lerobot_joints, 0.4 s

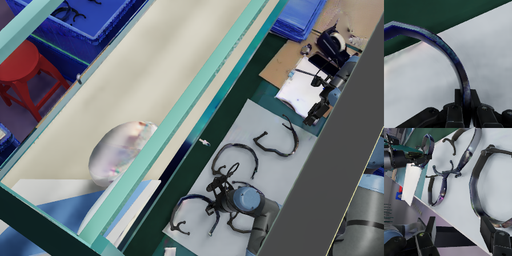R joints -118 -84 -144 -73 151 -53, 257 -274 151, 19 89 -42, 22 -45 -86, 54. L joints -76 -90 -148 -11 86 35, 423 200 65, 37 2 -93, -35 -92 -16, 12. Camera 294 561 1555, 23 -36 -90, -85 -53 0
{"right_j1.pos": -118.1, "right_j2.pos": -84.2, "right_j3.pos": -143.7, "right_j4.pos": -72.6, "right_j5.pos": 151.1, "right_j6.pos": -52.8, "right_grip.pos": 62, "left_j1.pos": -76.4, "left_j2.pos": -89.7, "left_j3.pos": -147.6, "left_j4.pos": -11.0, "left_j5.pos": 86.2, "left_j6.pos": 34.8, "left_grip.pos": 14}

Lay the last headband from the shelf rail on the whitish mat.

{"right_j1.pos": -118.1, "right_j2.pos": -84.2, "right_j3.pos": -143.7, "right_j4.pos": -72.6, "right_j5.pos": 151.1, "right_j6.pos": -52.8, "right_grip.pos": 62, "left_j1.pos": -75.9, "left_j2.pos": -96.8, "left_j3.pos": -152.3, "left_j4.pos": 0.9, "left_j5.pos": 86.0, "left_j6.pos": 35.3, "left_grip.pos": 0}
